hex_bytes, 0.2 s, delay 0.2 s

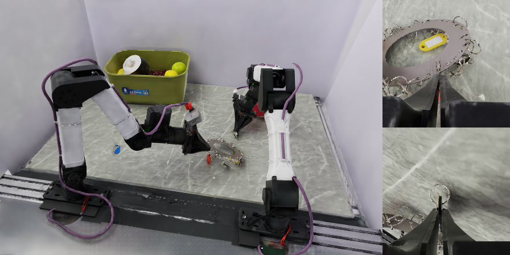R 185 677 840, -46 89 -9, 88 46 11, 4. L 54 611 661, 97 20 11, 12 -1 -99, 2. Camera 705, 0 62 78, 100 0 0

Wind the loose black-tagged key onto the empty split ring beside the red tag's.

8097FF7FD8007F07FCFFF800800800800800800FFF
